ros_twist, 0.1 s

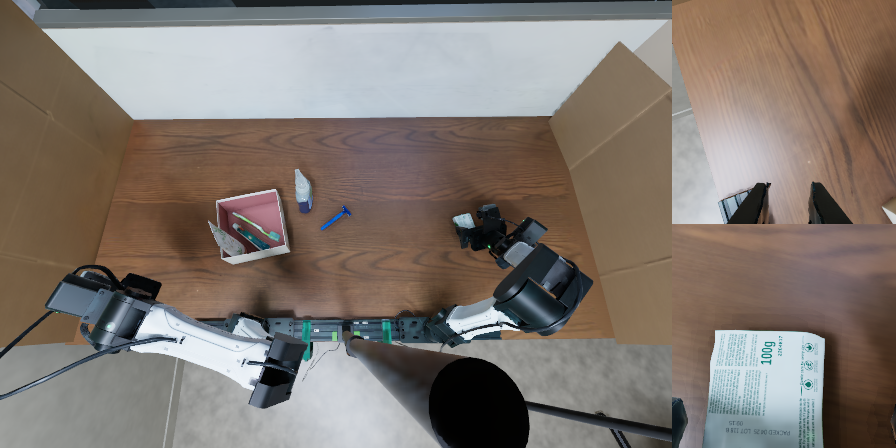R 316 -412 35, 67 16 -72, 26 -97 2, 88. L 79 470 267, 19 53 -83, 94 -33 0, 19. Camera 28 31 907, 32 0 -95, -1 -100 0

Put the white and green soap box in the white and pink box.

right_twist: {linear: {x: 0.006, y: -0.002, z: 0.002}, angular: {x: -0.06, y: -0.06, z: 0.00}}
right_gripper: {position: 0.090}
left_twist: {linear: {x: 0.000, y: 0.000, z: 0.000}, angular: {x: 0.00, y: 0.00, z: 0.00}}
left_gripper: {position: 0.019}
